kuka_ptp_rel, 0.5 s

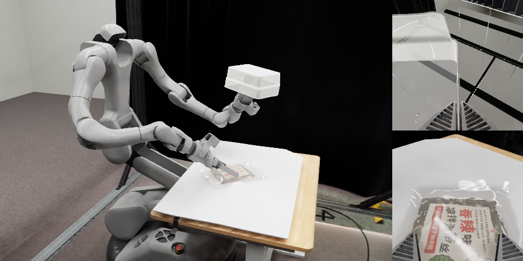R joints -71 -44 -37 -111 39 -39 6, 560 -14 26, 55 58 -60, 72 -70 -1, 99. L joints 59 23 30 -54 111 60 52, 655 176 432, 53 -42 74, 58 81 5, 3. Camera 896 -1407 737, -32 88 -34, 94 34 0

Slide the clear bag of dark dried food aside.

R: PTP_REL {A1 -0.52, A2 -8.33, A3 0.95, A4 2.93, A5 -1.18, A6 8.71, A7 12.74}
R: GRIP(99.7)
L: PTP_REL {A1 2.62, A2 7.13, A3 0.46, A4 -10.57, A5 -4.86, A6 -13.80, A7 -0.79}
L: GRIP(0.0)
